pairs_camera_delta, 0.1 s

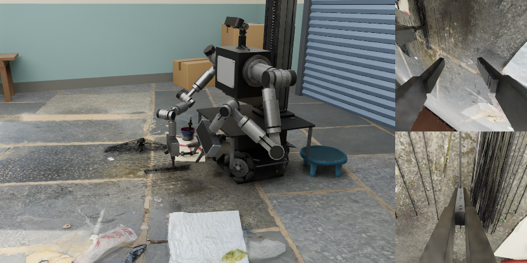R -143 200 2039, 0 94 35, -27 -34 90, 1. L -8 118 1666, -41 67 63, 31 74 -59, 46. Camera 937, 0 -94 -34

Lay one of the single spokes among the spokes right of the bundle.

R: position x=-34 y=-22 z=+45 rotation rx=-0.2 ry=+0.5 rz=+0.1 grip=-1 | L: position x=+1 y=+0 z=+2 rotation rx=+0.1 ry=+0.1 rz=+0.0 grip=+1
